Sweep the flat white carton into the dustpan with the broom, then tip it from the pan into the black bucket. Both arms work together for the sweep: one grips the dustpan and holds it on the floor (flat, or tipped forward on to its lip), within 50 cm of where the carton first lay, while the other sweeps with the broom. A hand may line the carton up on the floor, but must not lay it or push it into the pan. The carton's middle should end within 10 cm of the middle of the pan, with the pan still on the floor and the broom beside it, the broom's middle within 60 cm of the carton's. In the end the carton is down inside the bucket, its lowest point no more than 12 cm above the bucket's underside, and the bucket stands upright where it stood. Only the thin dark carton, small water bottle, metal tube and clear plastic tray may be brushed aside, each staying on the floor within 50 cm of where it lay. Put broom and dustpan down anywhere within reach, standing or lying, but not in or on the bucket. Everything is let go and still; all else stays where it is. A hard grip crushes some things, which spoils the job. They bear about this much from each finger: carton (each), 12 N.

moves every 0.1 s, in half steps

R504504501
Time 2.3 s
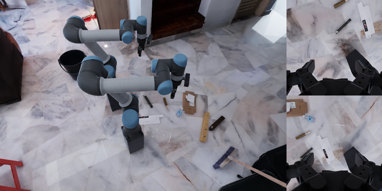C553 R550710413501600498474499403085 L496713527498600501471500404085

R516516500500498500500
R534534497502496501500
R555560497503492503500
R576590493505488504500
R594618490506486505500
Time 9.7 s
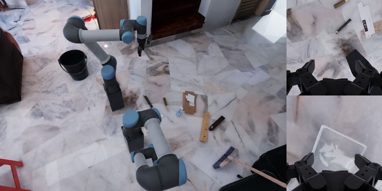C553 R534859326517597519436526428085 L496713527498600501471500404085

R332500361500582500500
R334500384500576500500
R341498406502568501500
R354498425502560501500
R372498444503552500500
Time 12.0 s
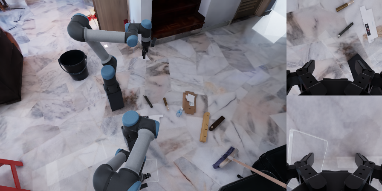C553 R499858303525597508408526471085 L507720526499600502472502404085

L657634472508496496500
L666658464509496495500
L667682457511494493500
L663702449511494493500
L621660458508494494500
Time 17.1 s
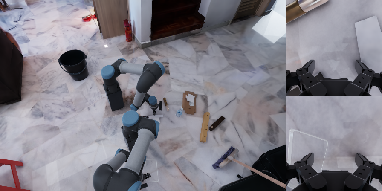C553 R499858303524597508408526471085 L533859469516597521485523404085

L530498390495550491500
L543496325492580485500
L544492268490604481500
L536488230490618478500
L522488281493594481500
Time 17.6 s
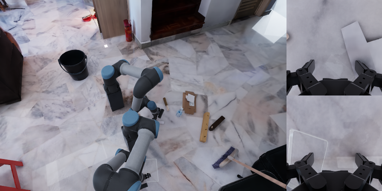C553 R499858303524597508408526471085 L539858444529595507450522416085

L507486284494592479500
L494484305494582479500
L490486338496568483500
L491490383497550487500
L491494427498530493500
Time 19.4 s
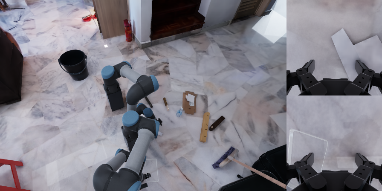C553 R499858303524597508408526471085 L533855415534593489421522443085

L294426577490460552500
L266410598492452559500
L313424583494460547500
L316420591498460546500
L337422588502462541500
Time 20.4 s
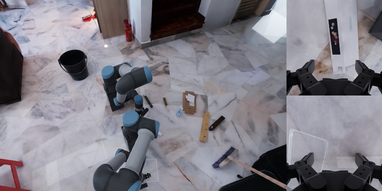C553 R499858303524597508408526471085 L489838435500600492441493420085

L495492503
L499494502
hold
hold
hold
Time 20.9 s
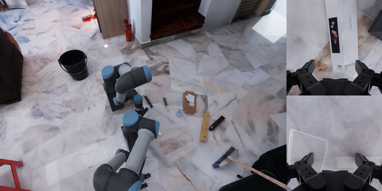C553 R499858303524597508408526471085 L488837435500600492442493419085

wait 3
L481532510513506500500
L442594538545518496500
L414644571573532488500
L412652586581536484500
L434618572565530484500
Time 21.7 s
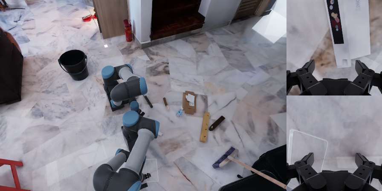C553 R499858303524597508408526471085 L480850441503599515434513426085

L461576553543522486500
L480540530523512491500
L490520515511506496500
L496510507506502500500
L497506503
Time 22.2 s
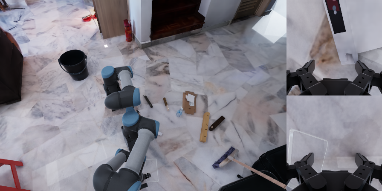C553 R499858303524597508408526471085 L476857446509595529430526434085

L499504502
hold
hold
hold
L513500497497502497500
L525500495495504496500
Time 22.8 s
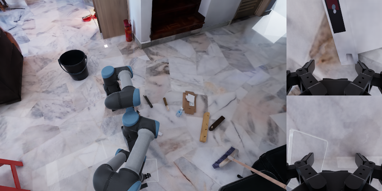C553 R499858303524597508408526471085 L477857446509595529430527434085

L536500494494504495500
L543500492492506494500
L549500492491506495500
L550502490491506495500
L552502491491506495500
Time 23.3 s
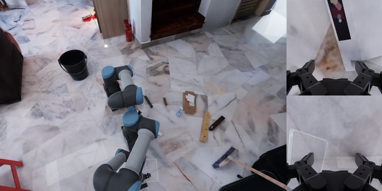C553 R499858303524597508408526471085 L483858445512596525429526435085

L546502492492506494500
L546500492492506494500
L546500492492506494500
L547500490492506494500
L550500490491506495500
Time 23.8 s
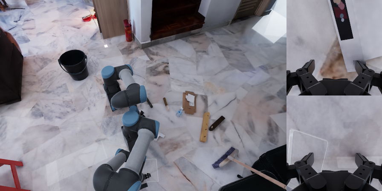C553 R499858303524597508408526471085 L489858444515597521427525436085

L552500488491506495500
L552500488491506495500
L552500488491506492500
L545500490492504494500
L545500490492504494500
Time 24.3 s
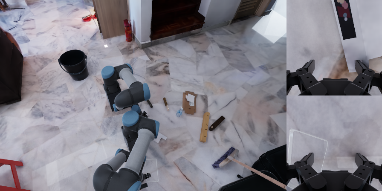C553 R499858303524597508408526471085 L496858442518597516426525437085

L544498488492504494500
L547498487491506495500
L548498486491506495500
L550498487491506495500
L551498486491506492500
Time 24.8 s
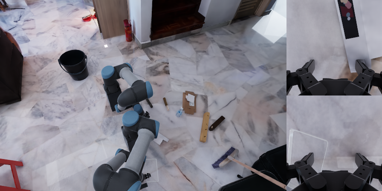C553 R499858303524597508408526471085 L503858440521597512425524439085

L551498486491506492500
L543498489492506494500
L542498488492506494500
L543498486492506494500
L544498485492506494500
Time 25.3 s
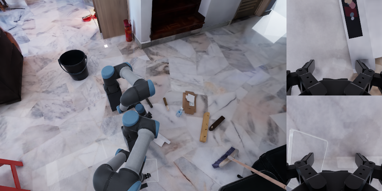C553 R499858303524597508408526471085 L509858438524597507424524440085

L547498485492506494500
L548498483491506495500
L548498483491506495500
L547498485491504495500
L540498487492504494500
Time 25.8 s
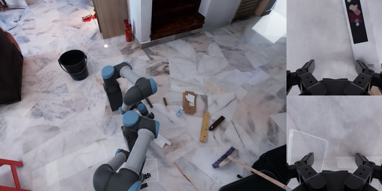C553 R499858303524597508408526471085 L516858435527596502422523441085

L537498487492504494500
L534498487494504495500
L533498489494504495500
L530498489494504495500
L527498489495504496500
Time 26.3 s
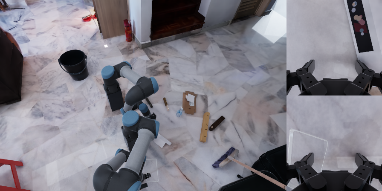C553 R499858303524597508408526471085 L521858433530595498422523442085

L526498491494502498500
L523498491494502498500
L522498492
L519498493
L518498494497502497500
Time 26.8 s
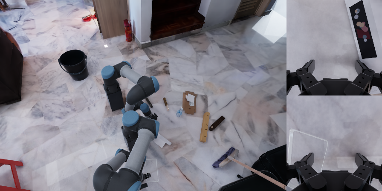C553 R499858303524597508408526471085 L524858431531595496421523443085

L515498494
L514498496
L514498496497502497500
L513498497
L510498498
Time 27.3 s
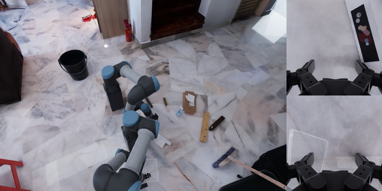C553 R499858303524597508408526471085 L526858431531595494421523443085

L510498498
L510498498
L510498498497502497500
L510498498
L510498498
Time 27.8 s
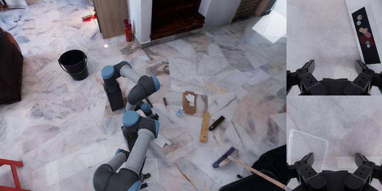C553 R499858303524597508408526471085 L527858430532594493421523444085

L510498498
L510498498
L510500498
L508500499
L506498500
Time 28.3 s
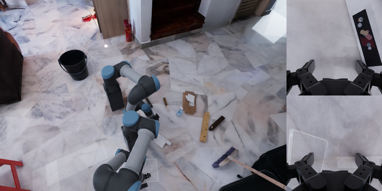C553 R499858303524597508408526471085 L529858429532594493421523444085

L504498501
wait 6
L493498502500496503500
L476492516504482514500
L449484536509462526500
L420472558518442538500
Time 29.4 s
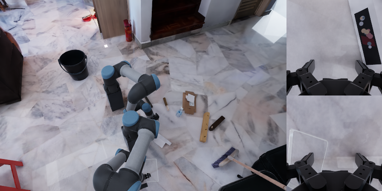C553 R499858303524597508408526471085 L527857431528596496423520439085

L397460578524426543500
L391454586528424542500
L403456578527436533500
L430468556520454522500
L455480535512472513500
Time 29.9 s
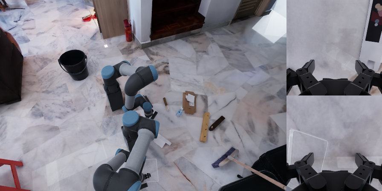C553 R499858303524597508408526471085 L513851442508599514445516418085

L473488519508486506500
L487494510505494504500
L492498504
L496500502
hold
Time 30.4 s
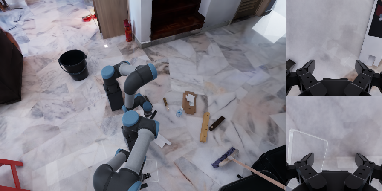C553 R499858303524597508408526471085 L511850444505598517448517416085

hold
L493504499497494503500
L478516495498480512500
L458528488496460523500
L435540482498438537500
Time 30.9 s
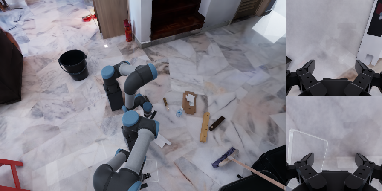C553 R499858303524597508408526471085 L508851443499599516453514413085

L417546475499418548500
L406544468502404557500
L407536464506400558500
L419526466509408555500
L438516471511426543500
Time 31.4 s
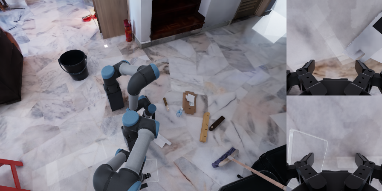C553 R499858303524597508408526471085 L495857438467594509495508400085

L461510481508450531500
L478506489506470518500
L491504495502484510500
L496504499502492504500
L499504502
